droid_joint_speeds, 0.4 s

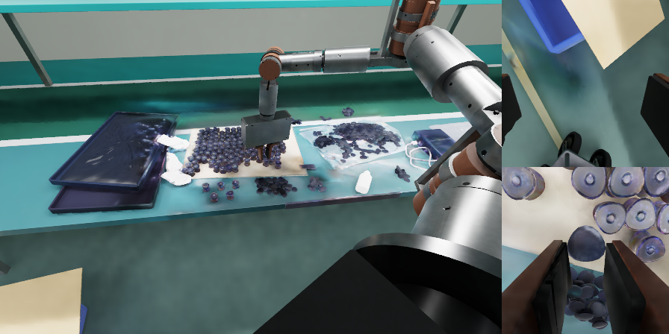R joints 9 38 -14 -83 97 82 58, 604 -438 70, 1 0 -100, -28 -96 0, 18. L joints -113 -107 73 -119 24 121 -25, 563 459 -35, 24 2 -97, 64 -76 15, 72. Torso joints 348. Base. Head -35 43. Camera 138 -45 582, 59 -43 -68, -58 -81 0

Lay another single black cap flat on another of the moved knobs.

[0.00, 0.77, -0.04, 0.14, 0.11, -0.09, 0.74, 0.80, 0.00, 0.00, 0.00, 0.00, 0.00, 0.00, 0.00, 0.00, 0.000, 0.000, 0.000, 0.007, 0.00, 0.00]
